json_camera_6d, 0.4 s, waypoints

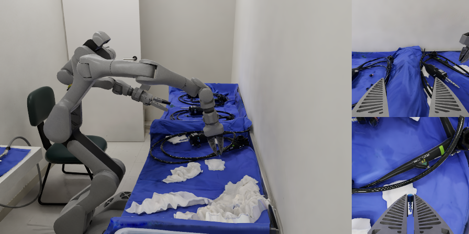R 226 187 1732, 24 91 34, 97 -23 -8, 13. L -52 -68 2087, 93 37 3, -11 35 -93, 119. Camera 835, 0 -94 -34
{"right": {"position": [0.226, 0.187, 1.732], "rotation": [-0.009, -0.348, 0.937, 0.971, -0.229, -0.075], "gripper": 0.013}, "left": {"position": [-0.052, -0.068, 2.087], "rotation": [0.361, -0.860, -0.360, -0.106, 0.346, -0.932], "gripper": 0.119}}

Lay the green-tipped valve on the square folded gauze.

{"right": {"position": [0.227, 0.219, 1.743], "rotation": [-0.016, -0.343, 0.939, 0.971, -0.230, -0.067], "gripper": 0.008}, "left": {"position": [-0.052, -0.068, 2.087], "rotation": [0.361, -0.860, -0.360, -0.106, 0.346, -0.932], "gripper": 0.119}}
